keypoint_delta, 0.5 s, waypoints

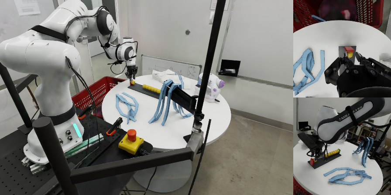R -111 619 1243, 5 99 11, 58 -12 80, 38. Camera 687, 0 54 84, 100 0 0

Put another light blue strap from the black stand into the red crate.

R510301483510499491482502497
